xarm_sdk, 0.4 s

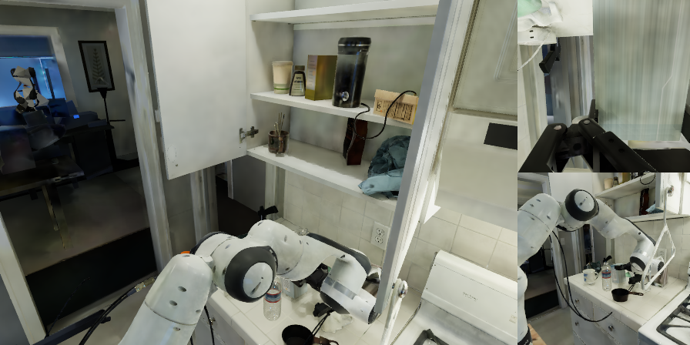R 699 78 127, 26 94 -19, -96 28 3, 71. Camera -82 -394 895, 70 59 -39, 64 -77 0
arm.set_servo_cartesian([698.6, 77.5, 126.6, 170.4, 78.6, -115.4])
arm.set_gripper_position(681)

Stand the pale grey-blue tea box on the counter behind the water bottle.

arm.set_servo_cartesian([698.8, 83.1, 123.6, 179.0, 79.3, -107.0])
arm.set_gripper_position(302)
